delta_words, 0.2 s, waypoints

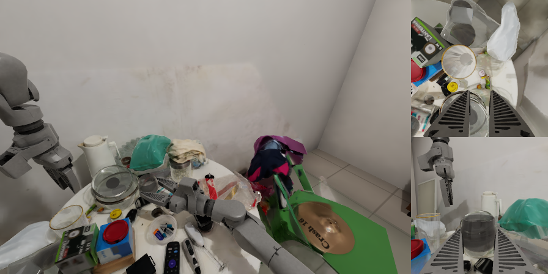R -220 490 464, -93 0 37, 37 0 93, 69. L -471 434 410, -5 99 10, -95 -8 29, 43. Base. Camera 642, 0 50 87, 100 1 0

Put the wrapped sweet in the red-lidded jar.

R right 0 tipaway 0 close 41 L right 1 down 1 near 1 tipaway 0 close 1 B500500500
